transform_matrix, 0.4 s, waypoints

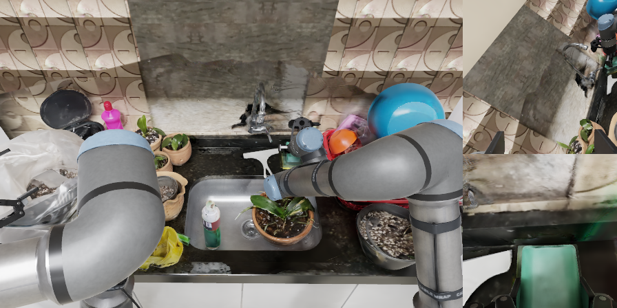R 738 -195 58, 61 -3 -79, -5 -100 0, 57. L 263 460 482, 82 -55 -11, -39 -42 -82, 87. Camera -155 46 957, 70 0 -72, 1 -100 0
right matrix: 0.788 -0.050 0.614 0.738 -0.043 -0.999 -0.027 -0.195 0.614 -0.005 -0.789 0.058; gripper: 0.057
left matrix: -0.408 -0.391 0.825 0.263 -0.719 -0.420 -0.554 0.460 0.563 -0.819 -0.110 0.482; gripper: 0.087

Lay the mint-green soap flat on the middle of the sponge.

right matrix: 0.792 -0.048 0.609 0.743 -0.040 -0.999 -0.027 -0.195 0.610 -0.003 -0.793 0.047; gripper: 0.022
left matrix: -0.403 -0.391 0.827 0.263 -0.719 -0.424 -0.551 0.461 0.566 -0.817 -0.110 0.481; gripper: 0.088
